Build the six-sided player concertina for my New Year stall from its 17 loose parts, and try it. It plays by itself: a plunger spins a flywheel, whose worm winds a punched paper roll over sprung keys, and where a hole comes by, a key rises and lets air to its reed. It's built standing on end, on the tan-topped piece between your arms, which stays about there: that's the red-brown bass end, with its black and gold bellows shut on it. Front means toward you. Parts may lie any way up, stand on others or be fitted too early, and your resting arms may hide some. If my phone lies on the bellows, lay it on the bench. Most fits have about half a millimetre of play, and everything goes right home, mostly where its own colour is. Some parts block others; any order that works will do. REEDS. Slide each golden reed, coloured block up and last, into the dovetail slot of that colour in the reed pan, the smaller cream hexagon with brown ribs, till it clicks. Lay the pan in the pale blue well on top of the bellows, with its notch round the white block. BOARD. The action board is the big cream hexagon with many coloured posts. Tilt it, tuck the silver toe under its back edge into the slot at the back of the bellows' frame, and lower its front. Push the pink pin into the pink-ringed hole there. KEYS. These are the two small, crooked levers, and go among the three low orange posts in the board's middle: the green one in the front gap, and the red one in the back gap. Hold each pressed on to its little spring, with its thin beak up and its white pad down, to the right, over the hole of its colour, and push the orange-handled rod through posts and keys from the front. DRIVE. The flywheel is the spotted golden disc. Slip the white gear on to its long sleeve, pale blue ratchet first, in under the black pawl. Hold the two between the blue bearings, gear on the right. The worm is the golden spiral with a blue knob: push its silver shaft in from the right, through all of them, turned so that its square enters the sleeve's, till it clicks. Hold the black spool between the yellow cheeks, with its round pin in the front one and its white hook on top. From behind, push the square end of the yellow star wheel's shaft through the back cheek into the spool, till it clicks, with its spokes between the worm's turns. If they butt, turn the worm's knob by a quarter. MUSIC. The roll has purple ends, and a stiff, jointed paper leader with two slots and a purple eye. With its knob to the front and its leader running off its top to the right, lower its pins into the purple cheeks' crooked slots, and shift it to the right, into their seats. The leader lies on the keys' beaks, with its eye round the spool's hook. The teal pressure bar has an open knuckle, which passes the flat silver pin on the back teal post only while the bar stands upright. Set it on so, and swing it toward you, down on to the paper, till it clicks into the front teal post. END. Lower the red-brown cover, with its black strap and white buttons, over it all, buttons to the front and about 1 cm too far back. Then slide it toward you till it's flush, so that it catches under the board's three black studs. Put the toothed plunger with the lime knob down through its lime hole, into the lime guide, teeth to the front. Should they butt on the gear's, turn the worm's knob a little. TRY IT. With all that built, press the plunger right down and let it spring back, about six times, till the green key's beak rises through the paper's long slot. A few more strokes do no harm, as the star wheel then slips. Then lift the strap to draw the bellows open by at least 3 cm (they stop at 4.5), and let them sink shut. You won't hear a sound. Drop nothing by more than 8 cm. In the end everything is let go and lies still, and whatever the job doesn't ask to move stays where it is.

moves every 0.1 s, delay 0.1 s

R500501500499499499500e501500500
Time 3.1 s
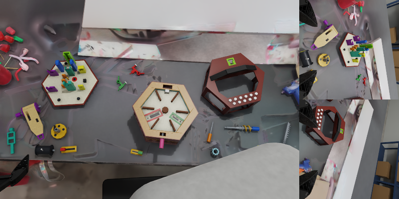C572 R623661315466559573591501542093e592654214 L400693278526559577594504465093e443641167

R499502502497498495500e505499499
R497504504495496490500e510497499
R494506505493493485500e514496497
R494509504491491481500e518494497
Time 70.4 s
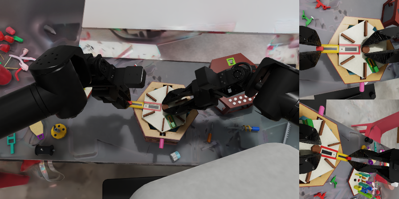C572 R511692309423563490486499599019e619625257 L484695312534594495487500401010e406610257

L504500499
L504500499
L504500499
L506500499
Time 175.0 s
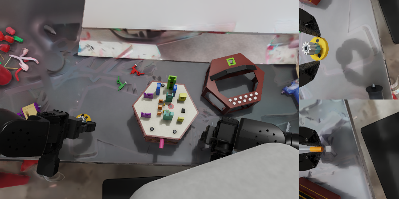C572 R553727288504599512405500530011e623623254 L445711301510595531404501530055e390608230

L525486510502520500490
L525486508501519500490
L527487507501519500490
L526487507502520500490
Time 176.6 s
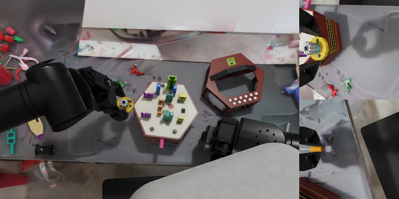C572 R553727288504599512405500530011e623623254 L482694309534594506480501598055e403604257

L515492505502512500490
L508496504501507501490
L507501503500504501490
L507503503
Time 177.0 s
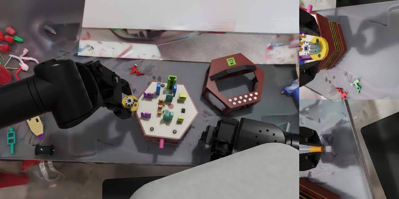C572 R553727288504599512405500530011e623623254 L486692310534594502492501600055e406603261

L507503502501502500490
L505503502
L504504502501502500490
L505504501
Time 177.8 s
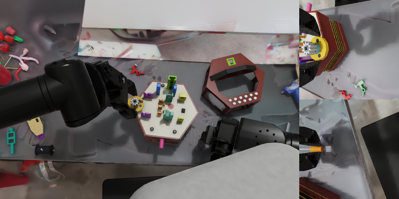C572 R553727288504599512405500530011e623623254 L490695310534594501496501600055e408604263

L501500502
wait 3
L501501501
L500503501
L500505500
L500506499500501501490
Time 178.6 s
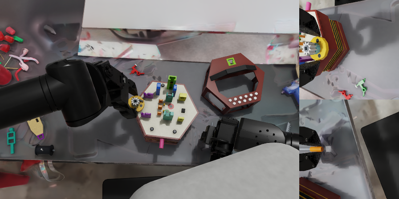C572 R553727288504599512405500530011e623623254 L490696311534594501496500600055e409604263

L501504499
hold
hold
hold
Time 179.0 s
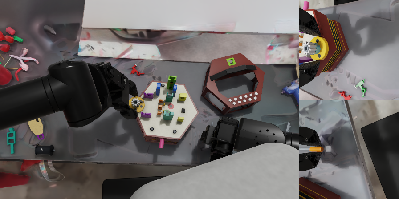C572 R553727288504599512405500530011e623623254 L490697310534594501497500600055e409605264

L500500500500500500514
L500500500500500500512
L500500500500500500510
hold
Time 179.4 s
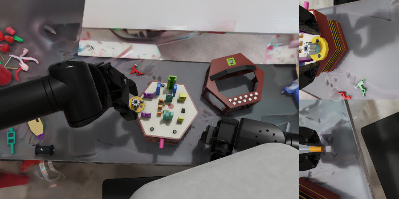C572 R553727288504599512405500530011e623623254 L490697310534594501497500600063e409605264

hold
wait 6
R499494499
R498489498501499501490
R497485499
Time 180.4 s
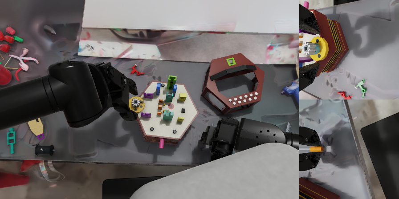C572 R553726287504599512404500529011e624623254 L490697310534594501497500600065e409605264

R498484500501500502490
R497486501
R495488498501500503490
R492489496502499505490
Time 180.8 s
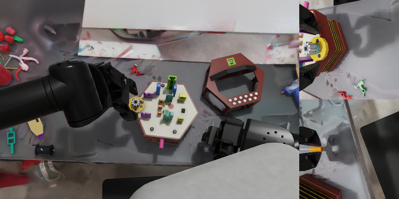C572 R552720287501599512404497529011e626621253 L490697310534594501497500600065e409605264

R491489494502498506490
R492490492502498505490
R491490492502499505490
R491490492502499506490
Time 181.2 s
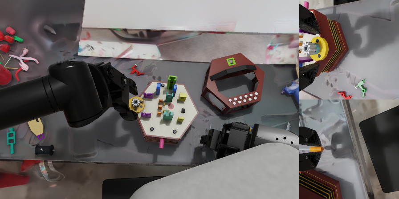C572 R549716284494599515404490527011e629618250 L490697310534594501497500600065e409605264

R493491493501499505490
R493491494501499504490
R491490493502499505490
R491490492502499506490
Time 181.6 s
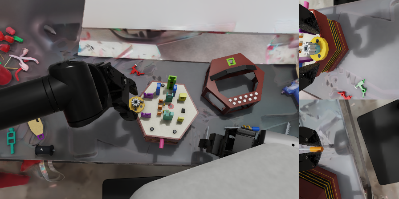C572 R546713281486598516405482525011e632617248 L490697310534594501497500600065e409605264

R492490492502499506490
R491490492502498506490
R491490492502498505490
R493492493501499504490
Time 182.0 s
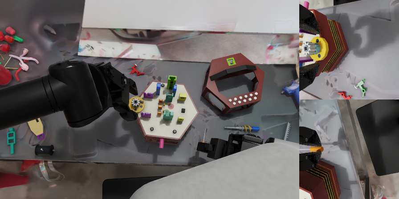C572 R543709278478596519406474523011e635614245 L490697310534594501497500600065e409605264

R492492492501499505490
R491491492501499505490
R491490491502499505490
R490490492502499506490
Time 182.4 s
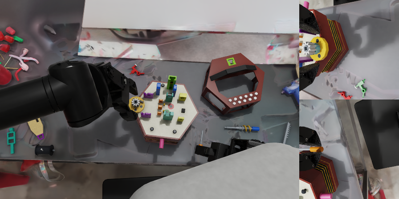C572 R540705276471594520408467521011e637612243 L490697310534594501497500600065e409605264

R491491491501498506490
R491490492501498505490
R493492493501499504490
R491492494501499505490
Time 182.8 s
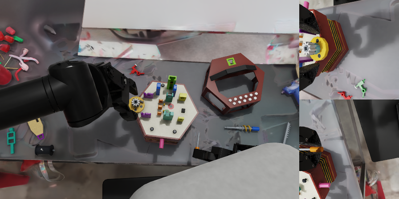C572 R536701273464591521410460519011e638611240 L490697310534594501497500600065e409605264

R489492494502499505490
R488491495502499505490
R488492493501498506490
R488492495502498506490
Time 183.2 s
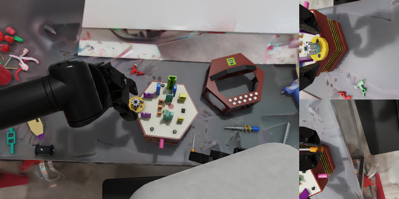C572 R532698271457587523413453516011e639610239 L490697310534594501497500600065e409605264

R489492495502499505490
R491493495501499504490
R490495499501499504490
R487496502501499505490
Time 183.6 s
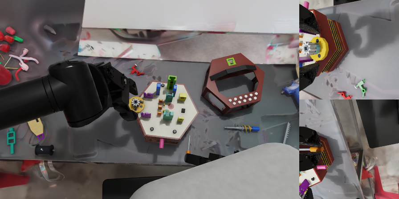C572 R528695270450583524417446514011e640610238 L490697310534594501497500600065e409605264

R485496503501499506490
R485496504502499506490
R485496505502498505490
R485496505502498505490
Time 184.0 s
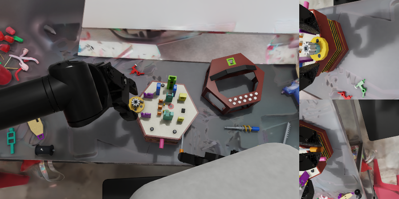C572 R523693270444579524421440512011e639611239 L490697310534594501497500600065e409605264

R488496505502499505490
R489498506
R488499508
R487498510
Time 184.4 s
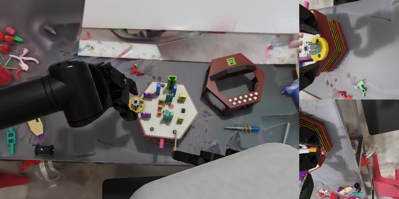C572 R518692272439576525424436510011e637613240 L490697310534594501497500600065e409605264

R487498511
R488499510
R489499508
R490499508
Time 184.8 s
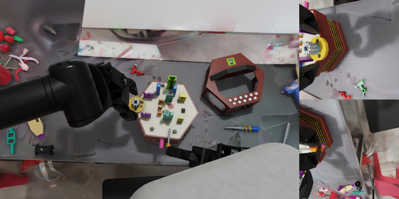C572 R513692275439576525424436509011e634617244 L490697310534594501497500600065e409605264

R491498507
R492498507
R493499506
R494499507
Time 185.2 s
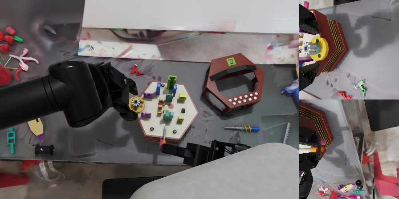C572 R510692277439576525424436509011e631619246 L490697310534594501497500600065e409605264

R496499507
R496499507
R496499506
R496499506
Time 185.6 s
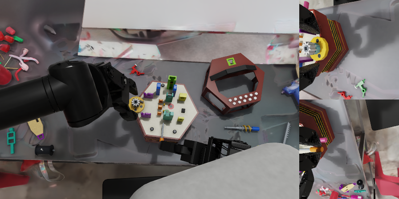C572 R508692279439575525424436510011e630620247 L490697310534594501497500600065e409605264

R497499506
R497499505
R497499505
R497499505
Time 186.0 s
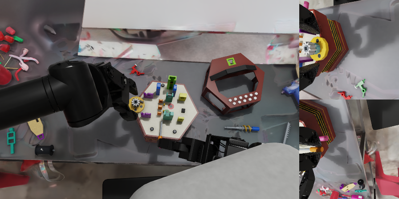C572 R507692280439575525424436510011e629621248 L490697310534594501497500600065e409605264

R497499506
R496499505
R496499505
R497499505
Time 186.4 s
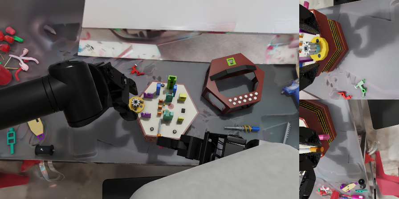C572 R506692282439575525424436510011e628621249 L490697310534594501497500600065e409605264

R498499505
R498498504
R498498502
R499499501
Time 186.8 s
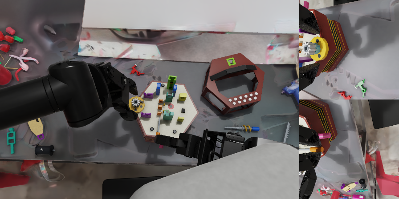C572 R506692283439575525424436510011e627622250 L490697310534594501497500600065e409605264

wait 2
R499500502500500499490
R498500504501501499490
R498500503
R500501501
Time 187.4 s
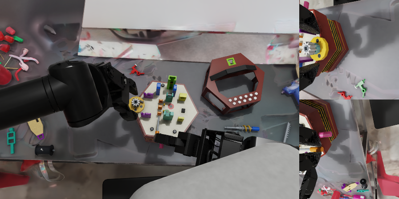C572 R505692284440576526424436509011e627622251 L490697310534594501497500600065e409605264

hold
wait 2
L494484499
L487469499501499499500
L480476492504493494500
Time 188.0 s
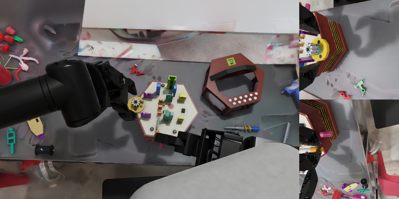C572 R505692285440576526424436509011e626622251 L489693310534594501497500600065e407603261

L475491483505488491500
L473510484504487490496
L476517497505487489500
L479524508504486490489
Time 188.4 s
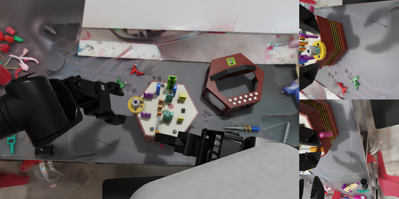C572 R505692284440576526424436510011e626622251 L481690308544588515482492598064e396602248

L482527516503485490490
L486527520504486490485
L486528521504486490490
L488528521504486490484
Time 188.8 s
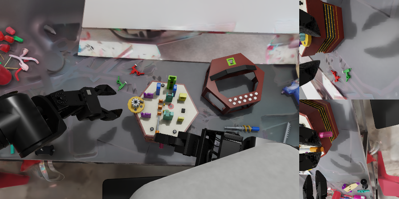C572 R505692284440576526424436510011e626622251 L475699315553579532462489592051e393605239

L489528522504485490489
L493519511502491494492
L494517509502493495489
L496514515503492493491
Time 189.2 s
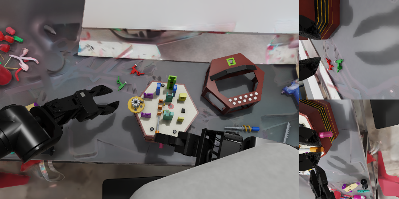C572 R505692284440576526424436510011e626622251 L471707323555570545446488583038e394611237

L494518512502491494494
L496512506501495497500
L498510505501496497500
L498508508502495496500
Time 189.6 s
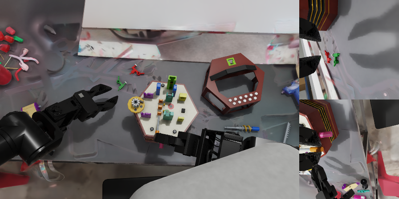C572 R505692284440576526424436510011e626622251 L469712328555564553438489578031e396615237

L497510506501495497500
L497508504500497497500
L499506504500497497500
L498506504501497498500
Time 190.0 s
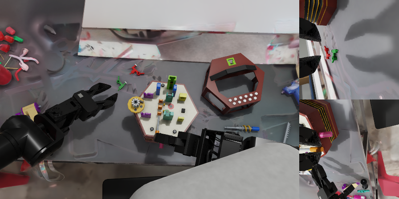C572 R505692284440576526424436510011e626622251 L468714330555561557433490574031e398619237

L499505503
L499505503500498499500
L499504503501498498500
L500504501
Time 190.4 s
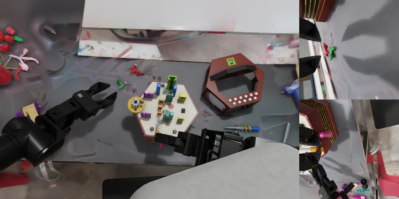C572 R505692284440576526424436510011e626622251 L468716332554559560431491572031e399620237

L499504499
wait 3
R500500501
R501500502
R501500503
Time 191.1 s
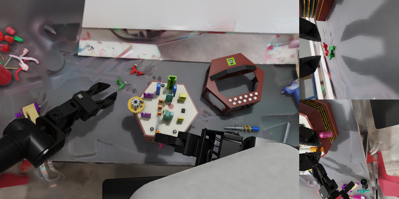C572 R505692284440576526423436510011e626622251 L467717332554558561430491571031e400621237

R501499505
R501499507
R501498507
R501498507
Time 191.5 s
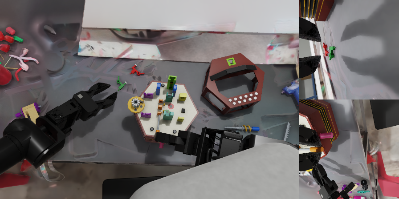C572 R506693285440576526423437510011e626622251 L467717332554558561430491571031e400621237

R500498507
R500498506
R500498505
R501498504
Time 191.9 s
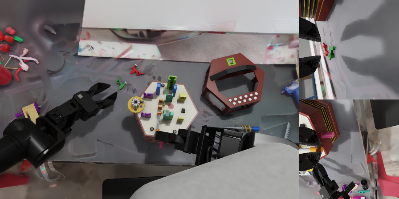C572 R505692286440576525423436510011e626622251 L467717332554558561430491571031e400621237

R501498504
R501499504
R500499502
hold
hold
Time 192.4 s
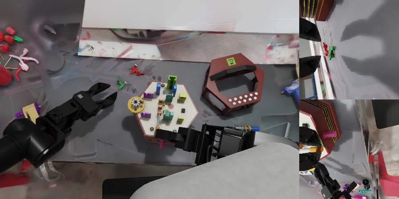C572 R505692287440576526424436510011e626622252 L467717332554558561430491571031e401622237

hold
L504509504
L508517508
L510518508
L507515506
L505512505
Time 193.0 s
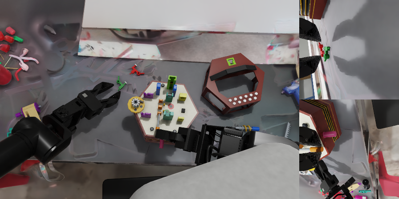C572 R505692287440576526424436510011e626622252 L470722335554558561430492571031e405626239

L503509503
L503506503
L503504503
L504504503
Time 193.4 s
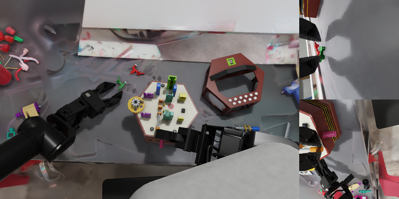C572 R505692287440576526424436510011e626622252 L471725337554558561430492571031e408629241

L504503504
L503503504
L503503504
L502502504
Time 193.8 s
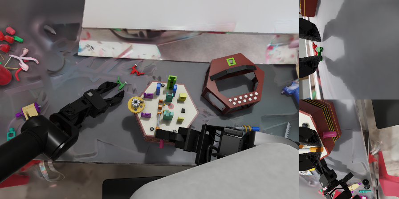C572 R505692287440576526424436510011e626622252 L473727338554558561430492571031e410630242

L502500503500500501470
L500499501500500501470
L500499500500500500479
L499500500500500500492
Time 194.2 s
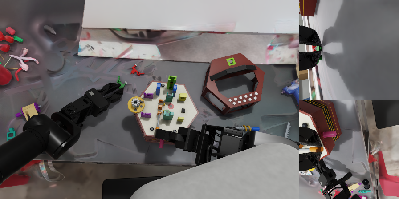C572 R505692287440576526424436510011e626622252 L474727338554558561430492571010e410630243

L499500500500500500492
L499500500500500500492
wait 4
L499489499498499500491
L499477497496497500491
L499477495491493498491
L500485491487490497491
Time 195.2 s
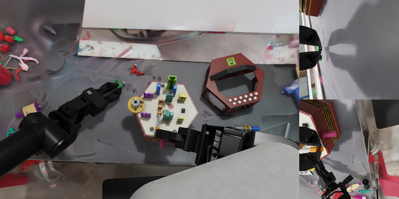C572 R505692287440576526424436510011e626622252 L472723337552562559427496568010e406627242

L499491488486489497491
L499490488486489497491
L498491488486489497491
L498490490486490497491
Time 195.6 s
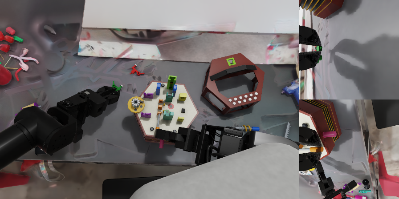C572 R505692287440576526424436510011e626622252 L471720332545571553417513554010e402622241

L498491489486490497491
L497491490486489497491
L497492489485489497492
L497492490486489497492
